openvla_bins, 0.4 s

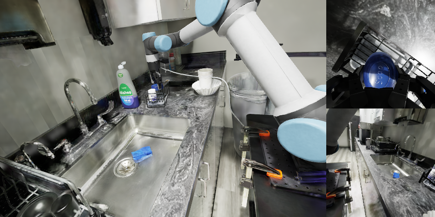R -34 -143 994, 15 88 46, 40 37 -84, 53. Camera 574, -15 -88 -46

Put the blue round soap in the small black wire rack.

128 129 129 128 128 128 40
